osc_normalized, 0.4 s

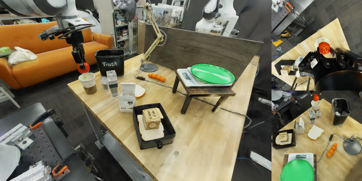R 422 170 179, 0 1 -100, 59 81 0, 52. Camera 197 -385 445, 59 50 -63, 65 -76 1

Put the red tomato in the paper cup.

[0.005, -0.001, -0.300, 0.004, 0.007, 0.006, 0.19]
